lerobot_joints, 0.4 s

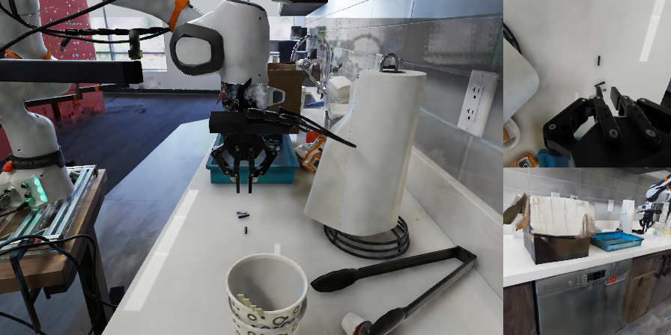R joints -52 25 16 -102 -8 126 -109, 515 -393 85, -1 0 -100, -97 24 1, 21. Camera 383 -968 380, 23 89 -39, 97 -25 0
{"j1.pos": -51.7, "j2.pos": 24.9, "j3.pos": 16.1, "j4.pos": -102.1, "j5.pos": -7.9, "j6.pos": 126.0, "j7.pos": -108.9, "grip.pos": 24}

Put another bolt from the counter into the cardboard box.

{"j1.pos": -52.6, "j2.pos": 28.6, "j3.pos": 15.9, "j4.pos": -100.7, "j5.pos": -8.6, "j6.pos": 128.4, "j7.pos": -111.3, "grip.pos": 23}
